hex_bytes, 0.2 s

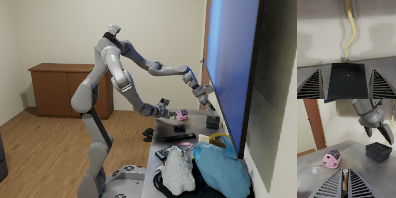R 198 770 1784, 63 39 67, 71 6 -70, 12. L 492 779 1828, 59 80 -14, -23 0 -97, 118. Base. Camera 887, 0 34 94, 100 0 0

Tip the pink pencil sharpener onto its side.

89B8807DE7E998185AF1D800800800800800800000800800800
